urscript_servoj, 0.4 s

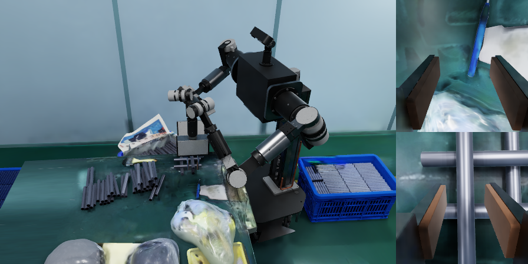R joints 163 -115 -123 -57 41 101 -18, 458 137 581, 11 44 -89, 97 -25 0, 27. L joints -147 -86 129 -102 -54 137 39, 516 320 646, 0 0 -100, -97 25 0, 36. Camera 905 1476 1674, -28 -78 -56, -94 34 0
servoj([2.8493, -2.0153, -2.1414, -0.9898, 0.7140, 1.7560, -0.3223]) # right
rq_move(163) # right
servoj([-2.5672, -1.5024, 2.2484, -1.7751, -0.9391, 2.3874, 0.6809]) # left
rq_move(130) # left

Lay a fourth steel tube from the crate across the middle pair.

servoj([2.7821, -1.8224, -2.0834, -1.2385, 0.8268, 1.9296, -0.4151]) # right
rq_move(167) # right
rq_move(126) # left
